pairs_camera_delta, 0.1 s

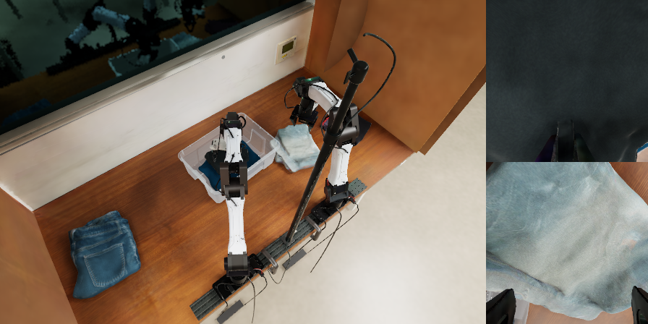R 271 -162 1435, 0 57 82, 88 38 -27, 69. L -40 -31 1434, 0 42 91, 9 -90 42, 9. Camera 1248, 0 -57 -82

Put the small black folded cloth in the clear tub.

R: position x=+0 y=+2 z=+3 rotation rx=-0.7 ry=+0.2 rz=+0.0 grip=+1 | L: position x=+2 y=+1 z=+2 rotation rx=-0.6 ry=-0.3 rz=-0.2 grip=-9
